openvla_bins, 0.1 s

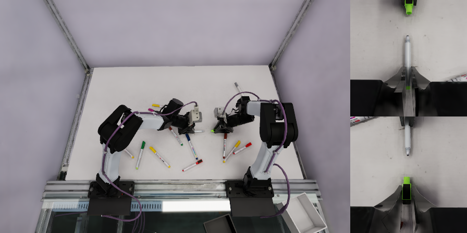R 207 69 1042, -83 30 47, -2 -85 52, 13. L 92 71 1043, 83 27 49, 3 85 -52, 8. Camera 960, -2 -50 -87

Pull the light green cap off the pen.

128 128 128 128 128 128 0 128 128 127 128 128 128 0
